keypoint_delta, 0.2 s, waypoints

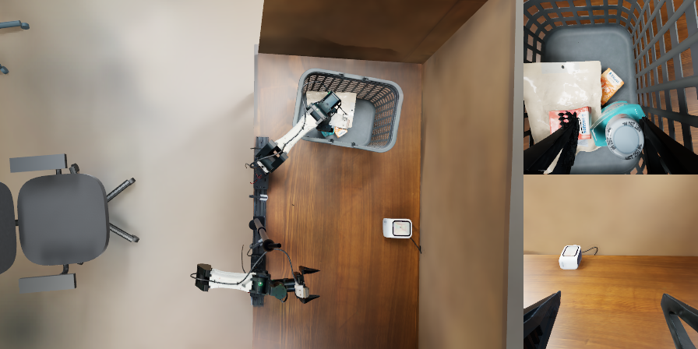R 291 1824 -442, 100 6 4, 4 3 -100, 104. L 362 1818 253, 51 85 -12, -23 0 -97, 63. Camera 2009, 3 100 2, 100 -3 0

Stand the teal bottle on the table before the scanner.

R500500500 L498510492499500504498500492
